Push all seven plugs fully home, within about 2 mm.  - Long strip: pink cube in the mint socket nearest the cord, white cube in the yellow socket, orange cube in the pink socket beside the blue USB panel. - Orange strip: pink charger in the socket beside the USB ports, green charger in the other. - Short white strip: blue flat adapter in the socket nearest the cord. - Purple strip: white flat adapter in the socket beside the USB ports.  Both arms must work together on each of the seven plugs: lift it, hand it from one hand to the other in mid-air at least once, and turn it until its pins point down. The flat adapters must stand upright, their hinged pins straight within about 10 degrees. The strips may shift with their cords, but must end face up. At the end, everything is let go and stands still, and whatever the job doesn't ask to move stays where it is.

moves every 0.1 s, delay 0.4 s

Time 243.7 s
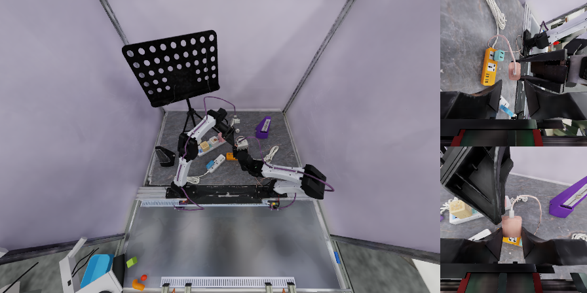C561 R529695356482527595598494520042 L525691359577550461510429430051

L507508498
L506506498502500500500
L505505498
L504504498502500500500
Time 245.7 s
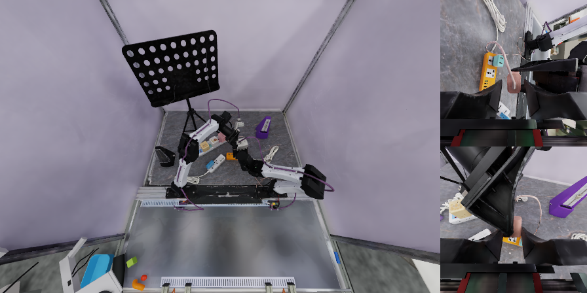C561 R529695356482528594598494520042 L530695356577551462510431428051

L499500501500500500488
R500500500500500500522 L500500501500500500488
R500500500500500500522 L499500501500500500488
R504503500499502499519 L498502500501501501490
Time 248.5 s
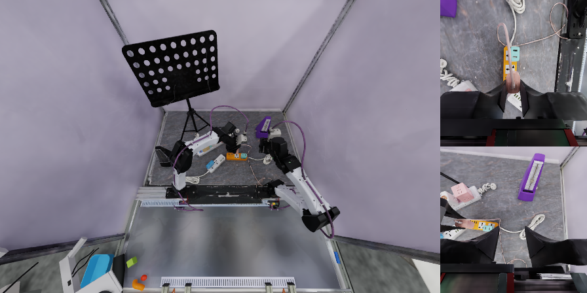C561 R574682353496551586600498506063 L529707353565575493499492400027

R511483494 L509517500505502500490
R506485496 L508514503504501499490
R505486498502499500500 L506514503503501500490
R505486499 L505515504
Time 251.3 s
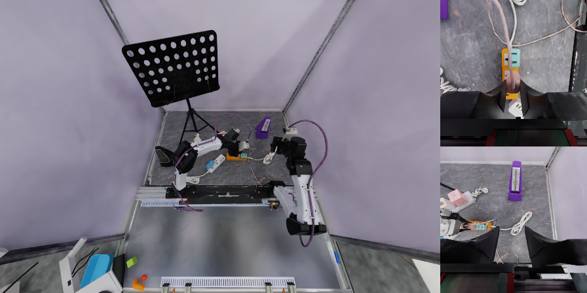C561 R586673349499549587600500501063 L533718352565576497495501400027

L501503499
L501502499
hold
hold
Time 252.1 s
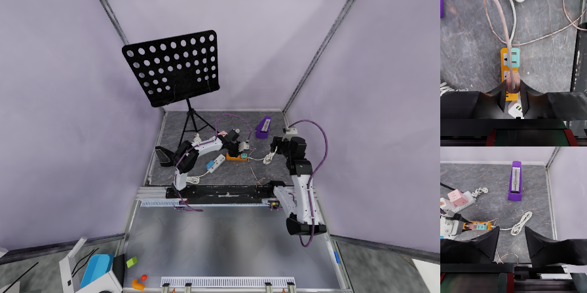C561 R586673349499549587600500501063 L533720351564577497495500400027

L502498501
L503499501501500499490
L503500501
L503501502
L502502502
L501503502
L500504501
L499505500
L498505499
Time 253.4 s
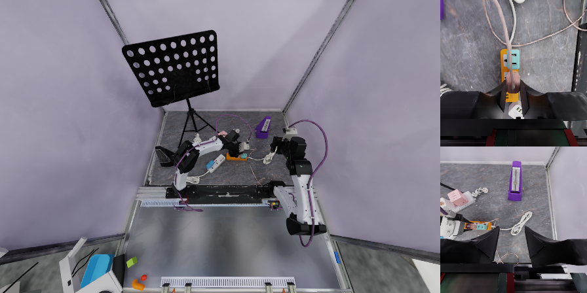C561 R586673349499549587600500501063 L533720351564577497494501400027

L498503500
hold
hold
hold
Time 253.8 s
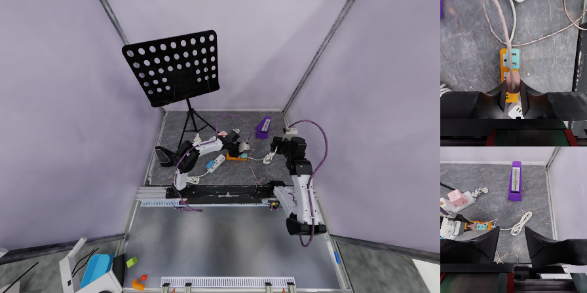C561 R586673349499549587600500501063 L533721351564577497494501400027

hold
L500503500
L500507501
L500507501
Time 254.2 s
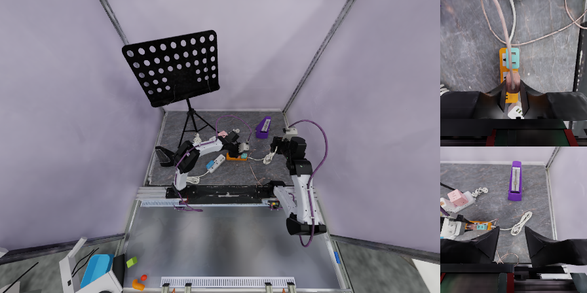C561 R586673349499549587600500501063 L533722351564577497494501400027

L499509500499499502490
L497513499498499503490
L495516498498499504490
L494519498497499505490
L494519498497499505490
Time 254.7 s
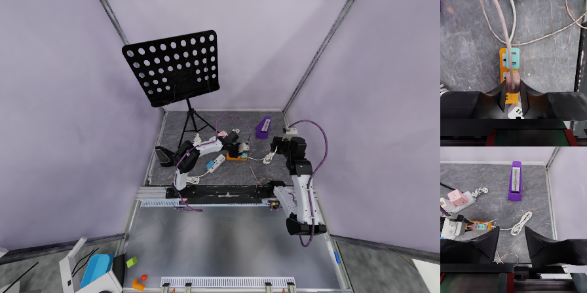C561 R586673349499549587600500501063 L533722351565576497494501400027

L492522497497499506490
L490526496496499507490
L489529495496498508490
L487533494495498509490
L487533494495498509490
L485536494494498511490
L484539493494498512490
L484539492494498512490
L482543492493498513490
L480546491493498514490
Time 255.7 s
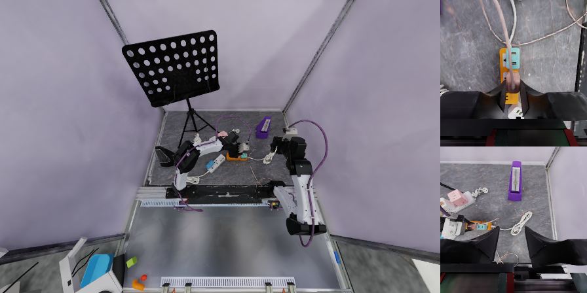C561 R586673349499549587600500501063 L533723351565576497494501400027

L479549491493497514490
L478551490492497515490
L500500500500500500490
L500500500
L500497500
L500498500
L499498500
hold
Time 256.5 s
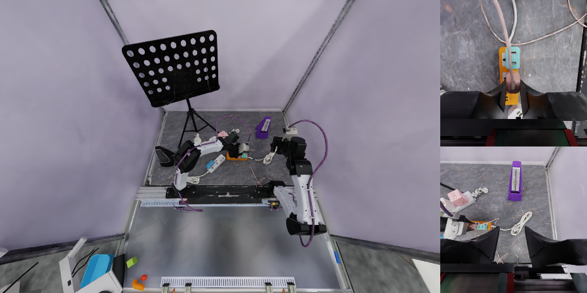C561 R586673349499549587600500501063 L533724351565576497494501400027

L499498500500500500531
L499498500500500500531
L496500497499500502526
L494502495498500503500
L493494494498500503500
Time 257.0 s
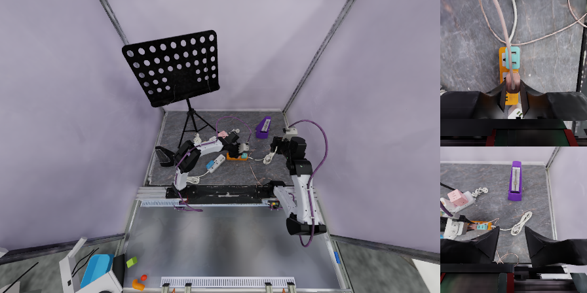C561 R586673349499549587600500501063 L533724351565576497494501400031

L492485494498500504500
L495471496499500502500
L499457500
L502451501502501498500
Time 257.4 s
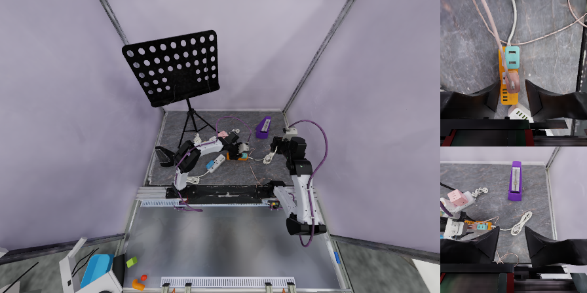C561 R586673349499549587600500501063 L533724351564577497494500400056

L500453499501502499500
L493453497501502499500
L489451497501502499500
L480452500
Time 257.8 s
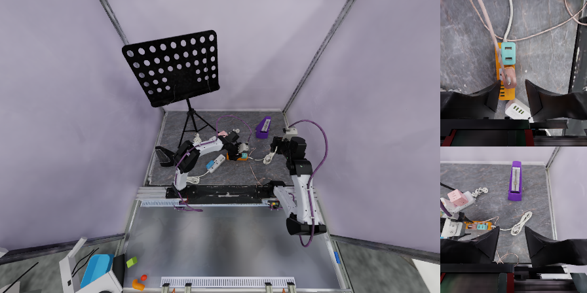C561 R586673349499549587600500501063 L532721350561579494494497400056

L475453501502501497500
L476462504502499497500
L480472505501498497500
L488483502
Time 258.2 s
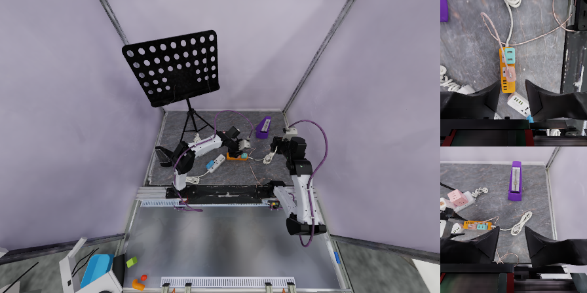C561 R586673349499549587600500501063 L531710350562578495493499400056

L493491499
L496493498
L497493498
L497493499
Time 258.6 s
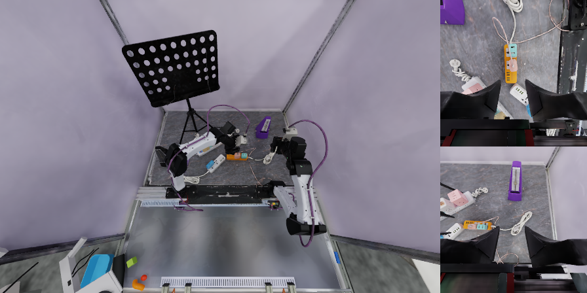C561 R586673349499549587600500501063 L525700351564577498494503400056

L497493499
L497493499
L498492500
L500493500
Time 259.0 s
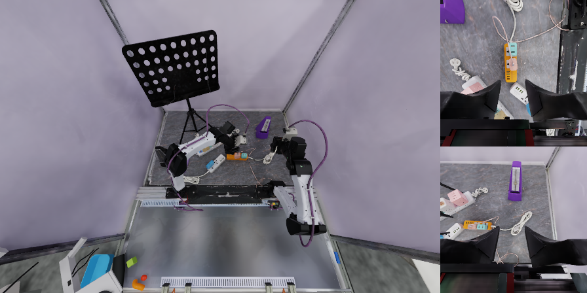C561 R586673349499549587600500501063 L525700351564577498494502400056

L501495500
L501497501
L502498502
L502498502
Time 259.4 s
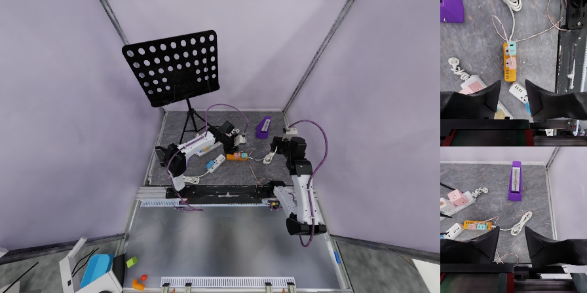C561 R586673349499549587600500501063 L524699351564577497494501400056

L502498502
L501500501
hold
hold
hold
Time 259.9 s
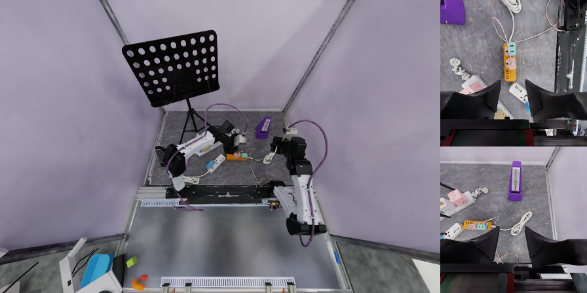C561 R586673349499549587600500501063 L524698351565576497494501400056

hold
hold
hold
hold
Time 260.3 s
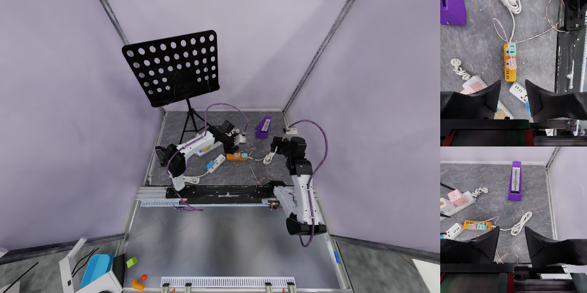C561 R586673349499549587600500501063 L524697351565576497494502400056

hold
hold
hold
hold
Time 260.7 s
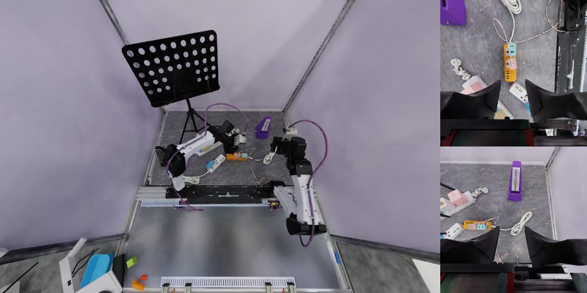C561 R586673349499549587600500501063 L524697351565576497494502400056

hold
hold
hold
hold
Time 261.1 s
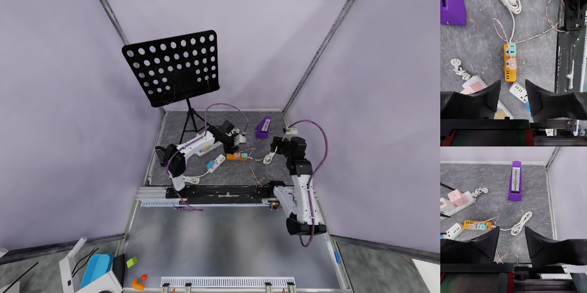C561 R586673349499549587600500501063 L524697351565576497494502400056

done
